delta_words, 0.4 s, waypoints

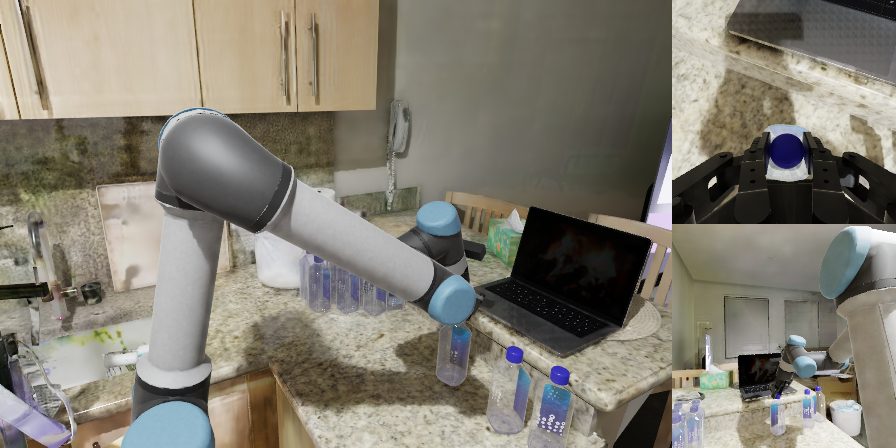R 274 485 843, 31 88 36, 76 0 -65, 29. Camera 882, 0 31 95, 100 0 0

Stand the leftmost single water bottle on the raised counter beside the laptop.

R left 34 up 124 away 89 ccw 16 close 29
